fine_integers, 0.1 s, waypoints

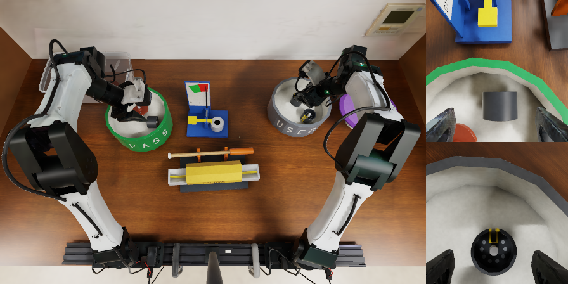R 523 -314 103, 41 34 -85, 71 -70 6, 62. L 416 224 156, 6 -57 -82, -100 0 -7, 62. Camera 43 1 785, 39 1 -92, 1 -100 0
52331,-31417,10284,-26405,-11242,-7943,6177,41616,22364,15643,18821,-19185,6563,6197

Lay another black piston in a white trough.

52554,-31366,7825,-26352,-11091,-7519,6272,41590,22364,15622,18870,-19291,6665,6196
